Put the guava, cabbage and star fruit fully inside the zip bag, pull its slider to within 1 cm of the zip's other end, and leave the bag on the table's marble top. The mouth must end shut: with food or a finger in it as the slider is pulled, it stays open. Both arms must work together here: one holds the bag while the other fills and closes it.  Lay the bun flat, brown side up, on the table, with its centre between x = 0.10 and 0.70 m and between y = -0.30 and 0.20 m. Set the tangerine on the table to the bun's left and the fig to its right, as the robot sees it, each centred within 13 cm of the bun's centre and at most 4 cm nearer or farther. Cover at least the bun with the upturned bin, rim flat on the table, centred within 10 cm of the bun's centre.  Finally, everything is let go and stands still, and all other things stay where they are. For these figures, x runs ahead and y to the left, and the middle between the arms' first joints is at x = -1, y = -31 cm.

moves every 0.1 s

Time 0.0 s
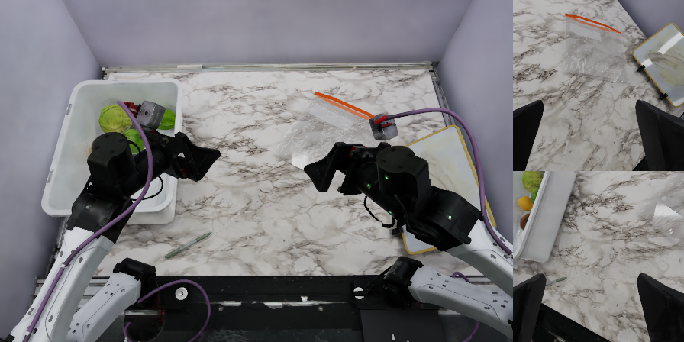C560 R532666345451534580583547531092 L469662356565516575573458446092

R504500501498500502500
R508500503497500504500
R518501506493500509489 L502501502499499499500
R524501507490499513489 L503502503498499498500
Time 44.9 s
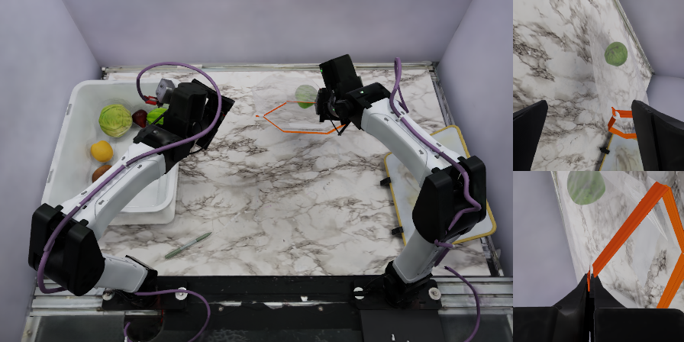C560 R537687404506576565494565424002 L471681391513555582556427540084

L444509500492534533500
L444506502493535532500
L444511504492535532500
L443516504491534533500
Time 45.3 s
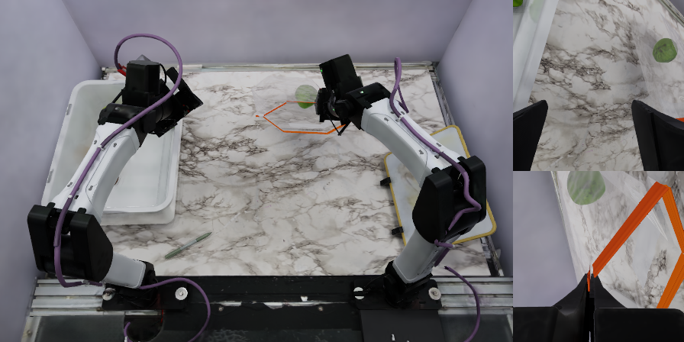C560 R537687404506576565494565424002 L452681394514564576579447531084

L441516503491534533505
L441513504491534532505
L439511505492533532505
L437511507492533532500
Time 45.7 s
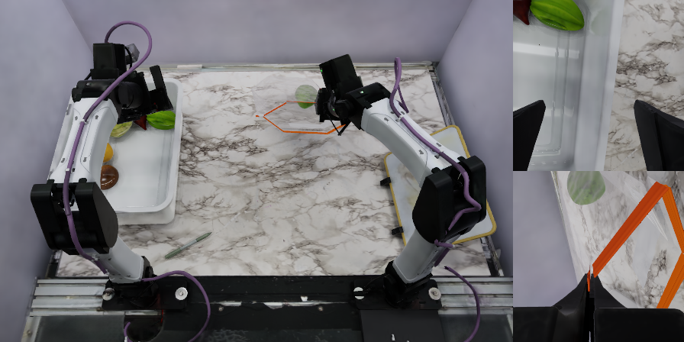C560 R537687404506576565494565424002 L429684399510576564597479511089

L437512506492533532500
L436512508491532531500
L438514509492530530500
L441516511492528528500
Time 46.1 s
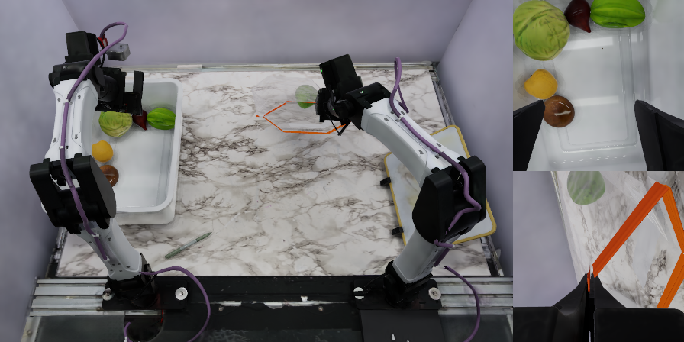C560 R537687404506576565494565424002 L409688402502583556599506487090

L448525512494524524500
L453530515495521521500
L463539518497516515500
L470543523500512512500
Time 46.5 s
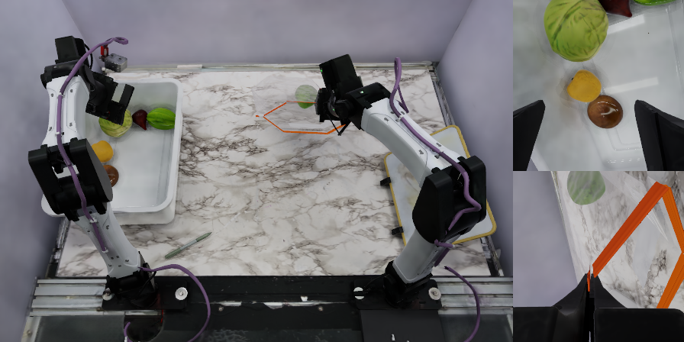C560 R537687404506576565494565424002 L397696404498587550594519471090

L478543524502508508500
L484542521502505505500
L488534517502503503500
L491526514503502502500
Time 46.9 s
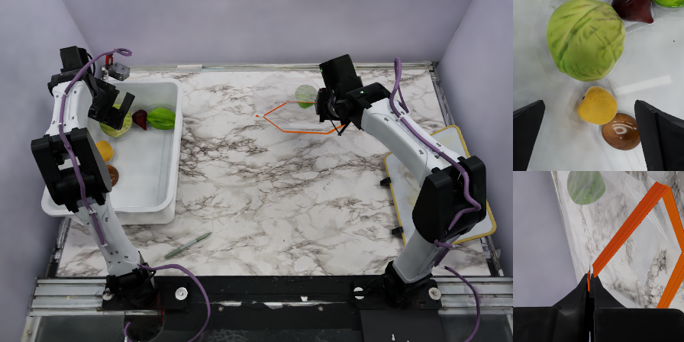C560 R537687404506576565494565424002 L391709410496587549591524465090

L494516509503502502500
L497510506502502502500
L499508504
L500508502
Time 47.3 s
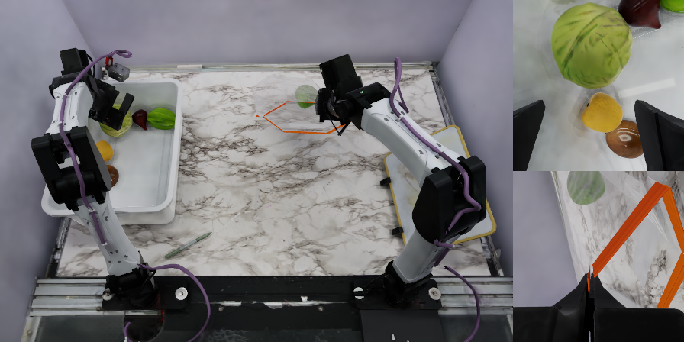C560 R537687404506576565494565424002 L390710412495586551590525465090

L500508502
L500509502
L500508501
L500507500
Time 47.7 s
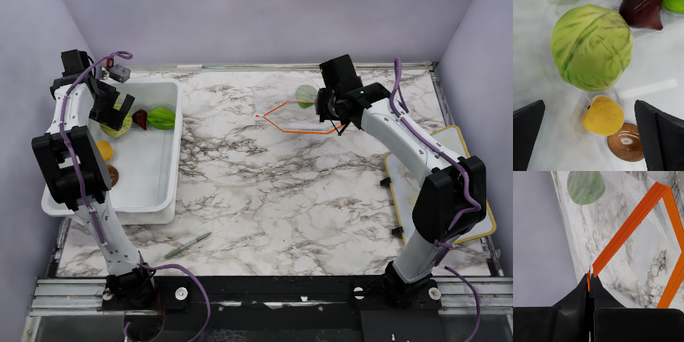C560 R537687404506576565494565424002 L390711412495586551590526465090

L501504500
hold
hold
hold
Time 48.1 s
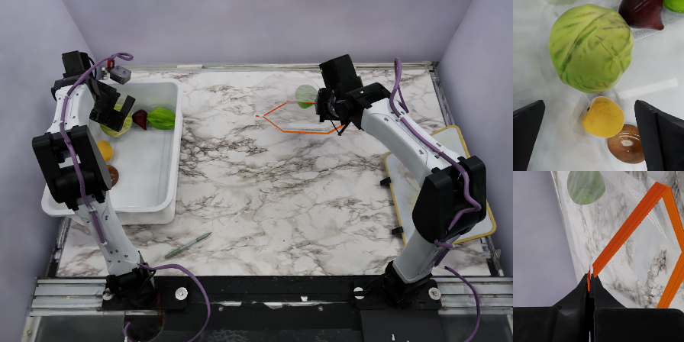C560 R537687404506576565494565424002 L390712412495586551590526464090

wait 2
L500503505
L499507510
L498515517
L496518525
L495515526503499500500
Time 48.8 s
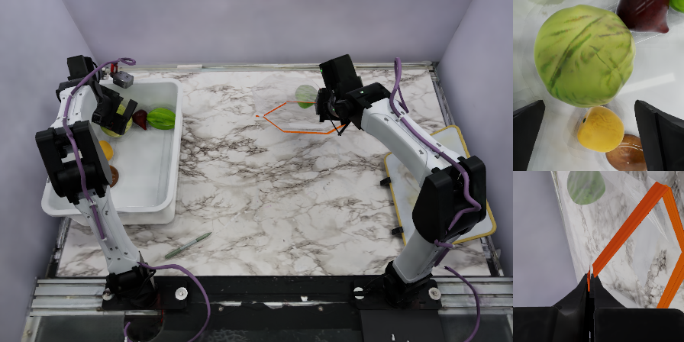C560 R537687404506576565494565424002 L389719413496588548590524464090

L496511524505499501500
L498508520505499501500
L499508519505499501500
L500508516504499500500
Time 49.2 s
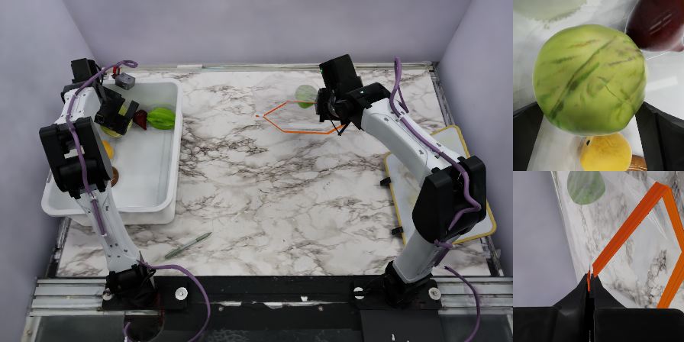C560 R537687404506576565494565424002 L388725418495587549590525464090

L501508513503499500500
L502503510503499500500
L502498508503499500500
L503496507503499500500
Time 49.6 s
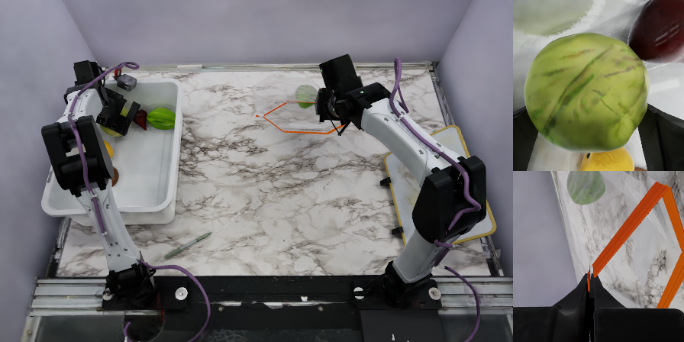C560 R537687404506576565494565424002 L387728420495586550590526464090

L503497505
L503497504
L503498503
L503498502
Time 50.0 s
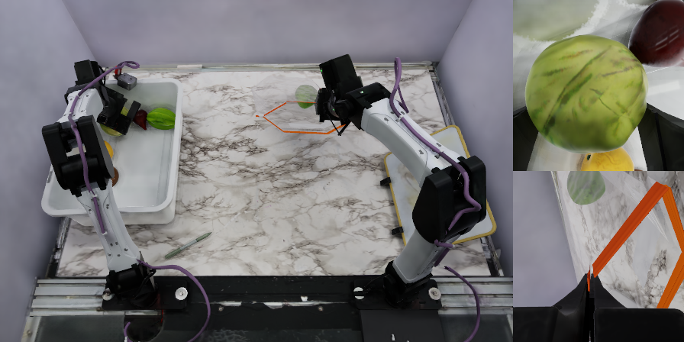C560 R537687404506576565494565424002 L388727421495586551590526465090

L502498502
hold
hold
hold
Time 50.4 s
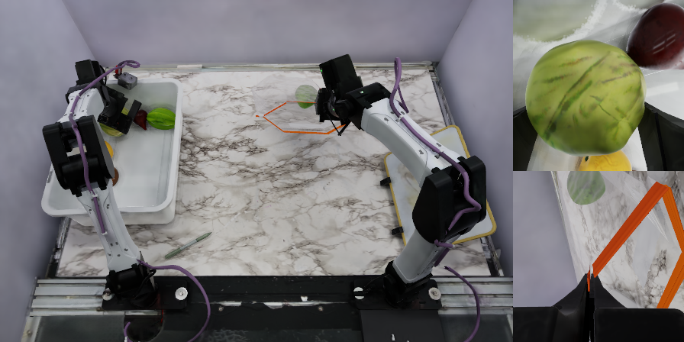C560 R537687404506576565494565424002 L388727421495586551590526465090

L499498500500500500479
L499499500500500500479
L499499500500500500483
L499499500500500500487
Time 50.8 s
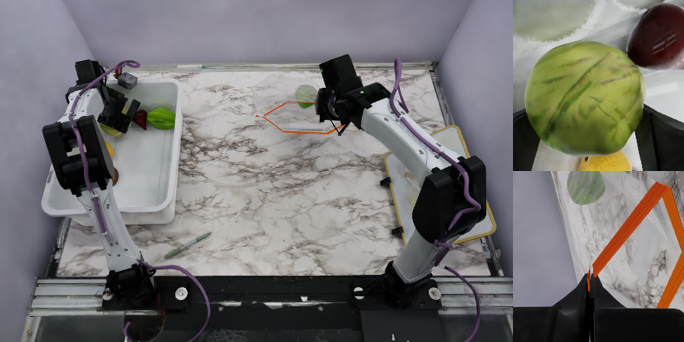C560 R537687404506576565494565424002 L388727421495586551590526465082

L499499500500500500487
L499499500500500500487
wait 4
L500493500
L501487499
L501471497
L501456495
L503438493
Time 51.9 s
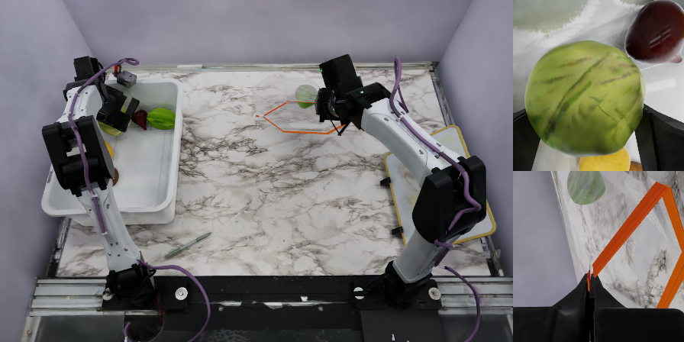C560 R537687404506576565494565424002 L389724420496587549590524465082

L507424490
L514410485503501501490
L519403481504500501490
L528410477504499498490
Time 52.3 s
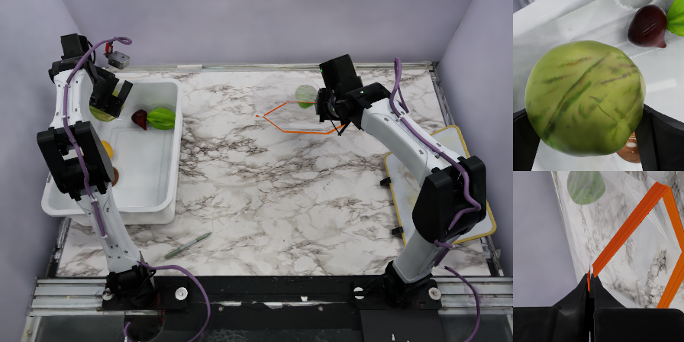C560 R537687404506576565494565424002 L390706419495586551590526465082

L536421473503498494490
L543444471503495486490
L548461472505492479490
L554475473508490471490
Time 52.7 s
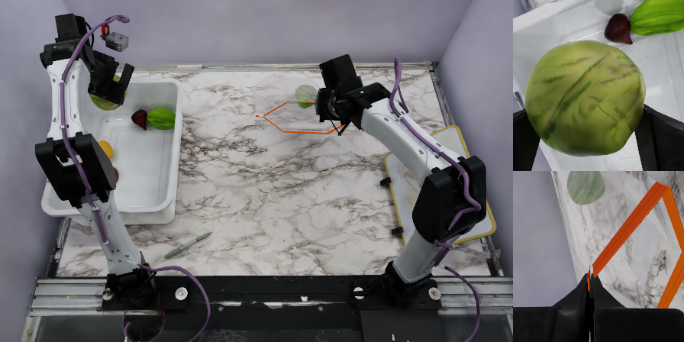C560 R537687404506576565494565424002 L401687412500584554594518471082

L560484476511488466490
L563486482515487464490
L563484490518486463490
L563480496521486462490
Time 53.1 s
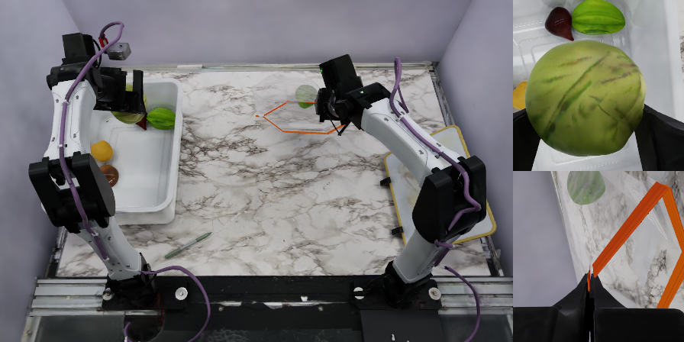C560 R537687404506576565494565424002 L416688403517578560598490486082

L562477498522486462490
L561475499522486462490
L560474499523486462490
L560472500523486462490
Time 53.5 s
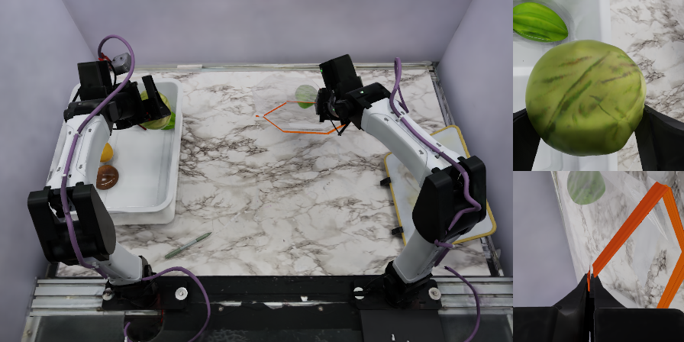C560 R537687404506576565494565424002 L433688398529562573591460498082

L559472499523486462490
L560468498523486461490
L560466497523485462490
L563460495523483462490
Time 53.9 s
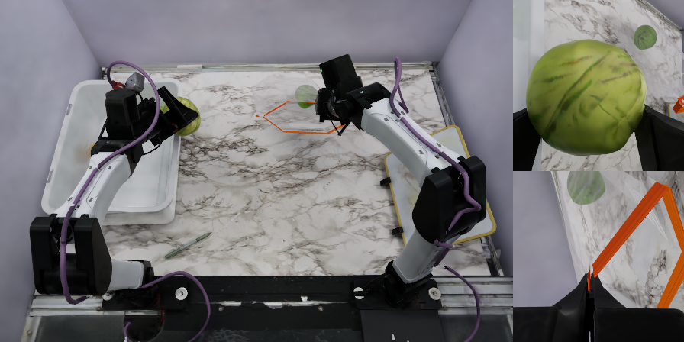C560 R537687404506576565494565424002 L452688393536542583573432502082

L564456493524481462490
L566452491524480461490
L563451490523478460490
L558450491522476458490
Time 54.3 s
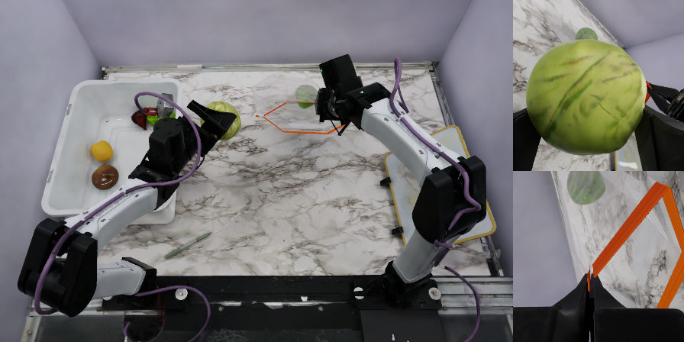C560 R537687404506576565494565424002 L475684387538522590553415499082

L555452490521474457490
L550460491519474458490
L546465490517474459490
L539469495515477463490
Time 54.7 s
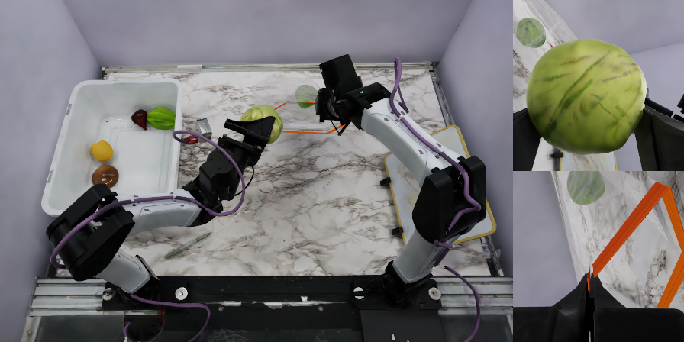C560 R537687404506576565494565424002 L500680381528501596527404493082

L535466500515479466490
L527470506513484472490
L523481507510488479490
L513489506506492487490
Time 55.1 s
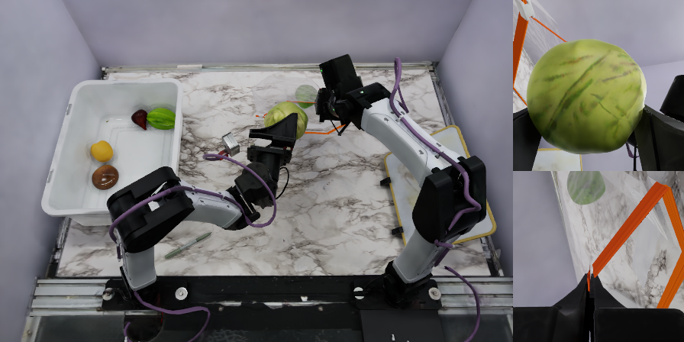C560 R537687404506576565494565424002 L515678381512486598505401486082

L510492504505495491490
L505491500504497495490
L501490500503498496490
L500492499502498498490
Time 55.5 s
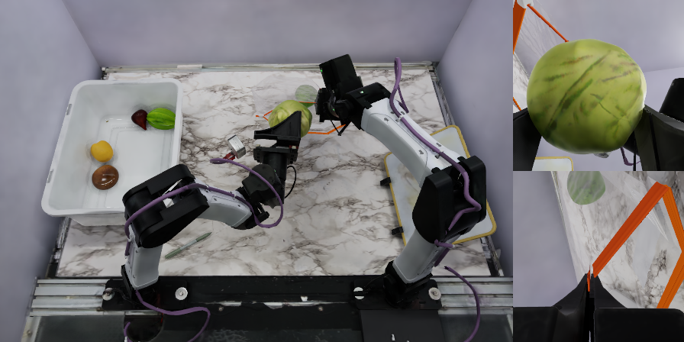C560 R537687404506576565494565424002 L517678382508484598501401484082

L500493498
L501493498
L501493498
L501494498
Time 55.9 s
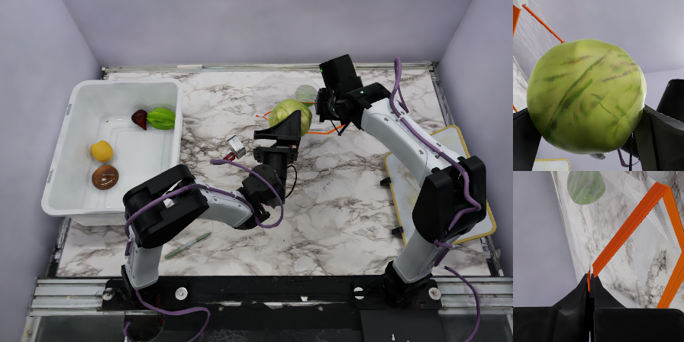C560 R537687404506576565494565424002 L517677382507483598500401483082

L501497499
hold
hold
hold
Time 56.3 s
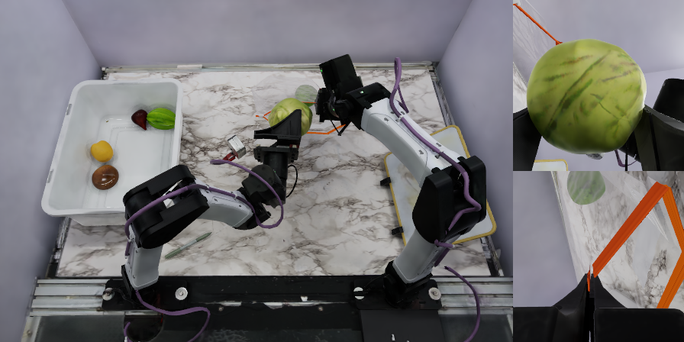C560 R537687404506576565494565424002 L517676382507482598500402482082

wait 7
L501503501
L503507502500501499490
L504511505
L504513508
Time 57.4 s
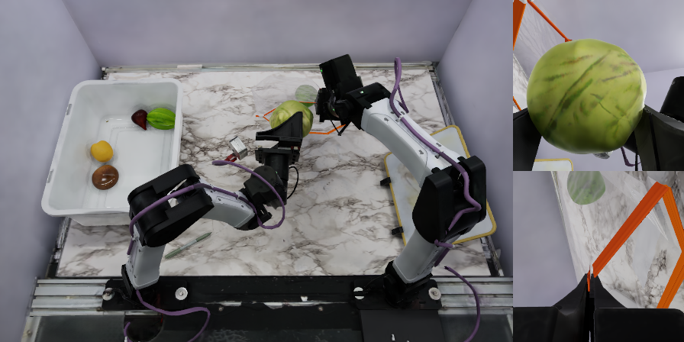C560 R537687404506576565494565424002 L518679382507483598501401483082

L503512511
L503509512501501497490
L501508510500501496490
L499507508499501496490
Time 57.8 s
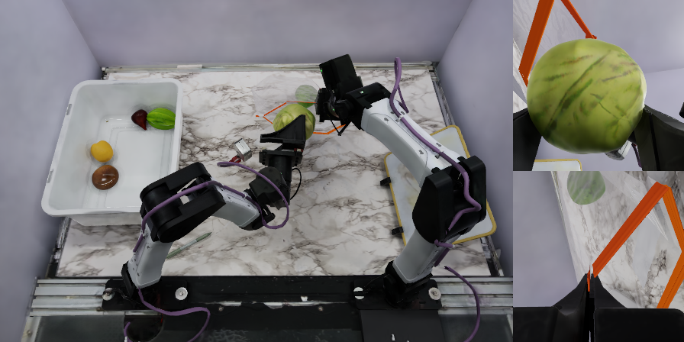C560 R537687404506576565494565424002 L520685384507484599502401484082

L499509505493502497490
L500512503488502498490
L503516505481502500490
L504513507477502500490
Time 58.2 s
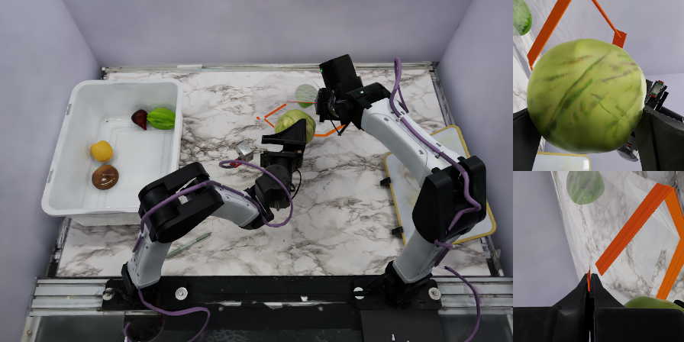C560 R537687404506576565494565424002 L521691385509496600503400495082

L507510512474502499490
L508513516472502499490
L507521518471501502490
L503528518470501504490
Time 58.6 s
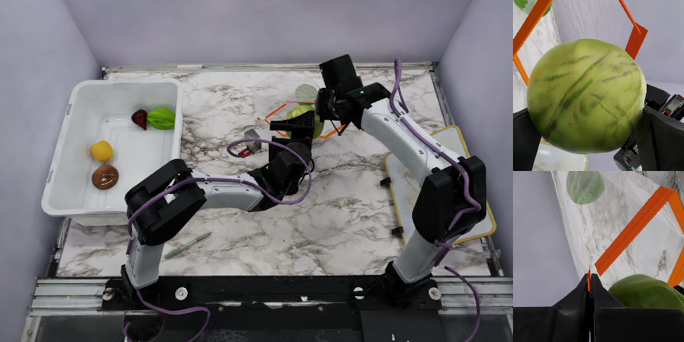C560 R537687404506576565494565424002 L527691390512517598501401517082

L498526512476500504490
L496522507482500503490
L493519503489499502490
L493517501492499502490
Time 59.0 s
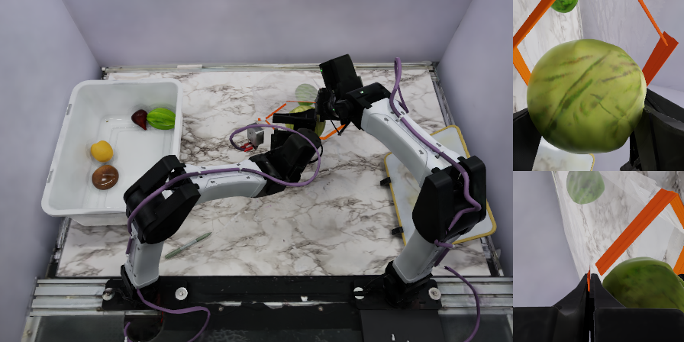C560 R537687404506576565494565425002 L528694392512531594504405531082

L493513502495498501490
L493508503497498501490
L493505504498498500490
L494503504
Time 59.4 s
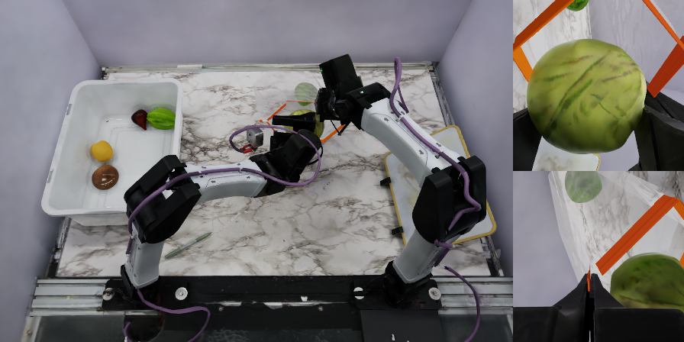C560 R537687404506576565494565425002 L527697391512535593505406535082

L495501504
L497500502
hold
hold
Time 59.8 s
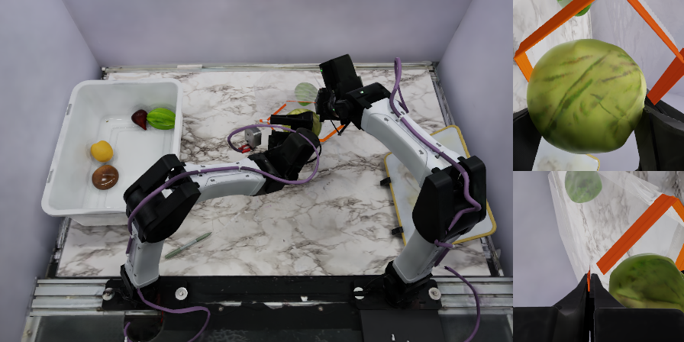C560 R537687404506576565494565425002 L526697392511536593504407536082

hold
L500499500501500500514
L500499500501500500510
L500499500501500500509
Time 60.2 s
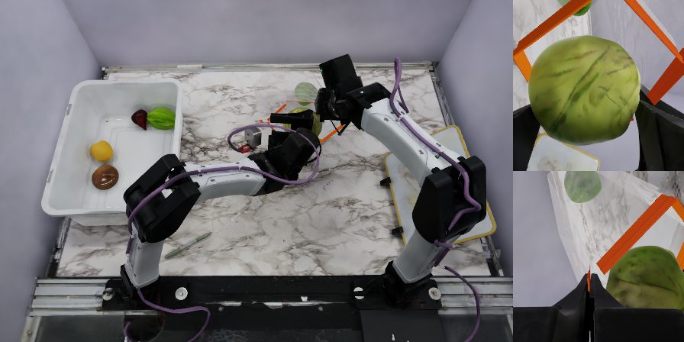C560 R537687404506576565494565425002 L526697392511536593504407536090

hold
hold
hold
hold
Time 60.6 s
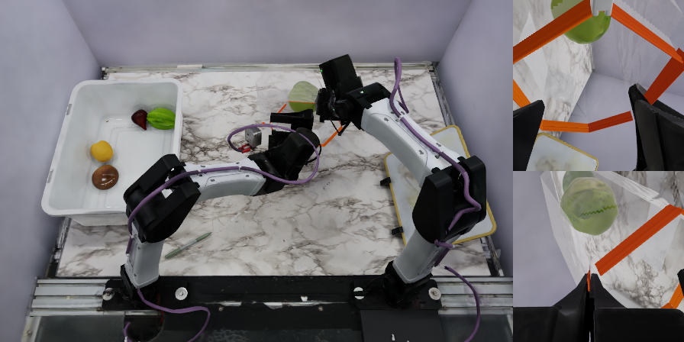C560 R537688404506576565494565424002 L526697392511535593504406535091

hold
hold
L499502499
L499502499
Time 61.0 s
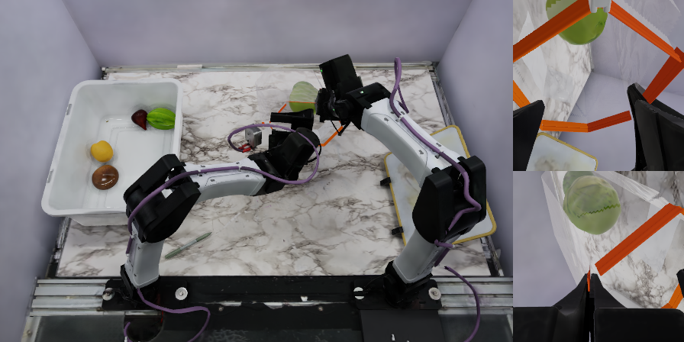C560 R537688404506576565494565424002 L527696392511535593504406535091

L499502499
L499502499
L499502499
L499502499
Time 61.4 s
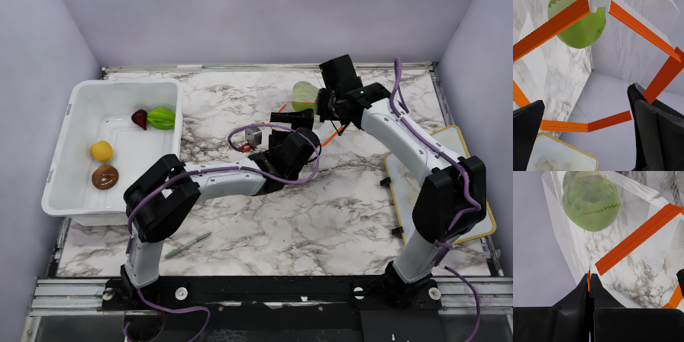C560 R537688404506576565494565424002 L527696392511535593504406535091

L499502499
L499502499
L499502499
L499502499
L499502499
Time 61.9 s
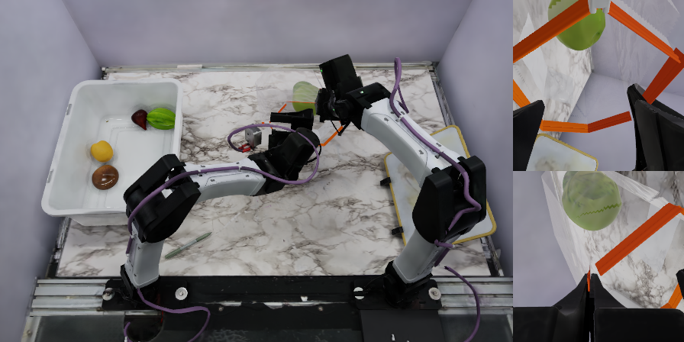C560 R537688404506576565494565424002 L526697392511535593504406535091

L499502500
hold
hold
hold
L499498497
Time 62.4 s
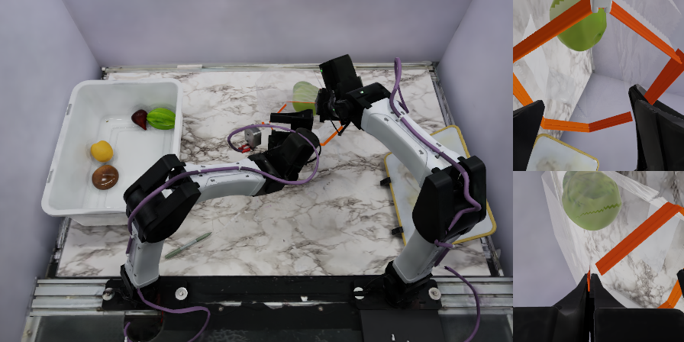C560 R537688404506576565494565424002 L526697392511535593504406535091

L497495495
L493489490
L489481486
L483467478
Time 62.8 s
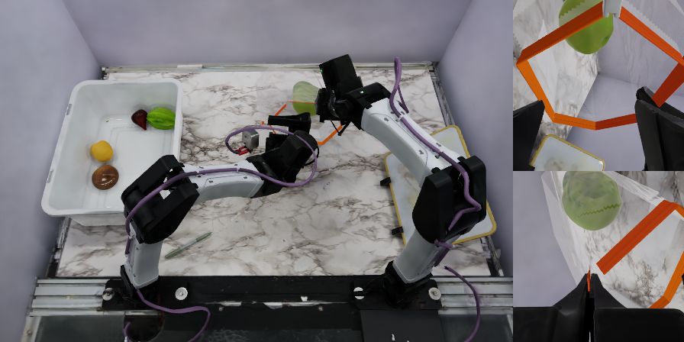C560 R537688404506576565494565424002 L524698390510537593507407536091

L479454473
L471449473500500497500
L464452477498499498500
L453464487494499499500
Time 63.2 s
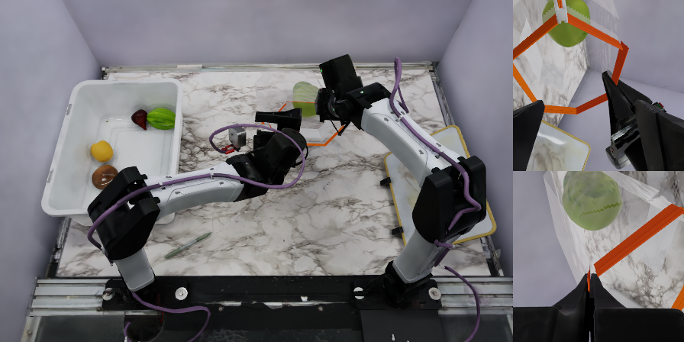C560 R537687404506576565494565424002 L516683383511535593505406535091

L446477494491500501500
L436494505487502503496
L431504513484503504500
L431511516481506504494
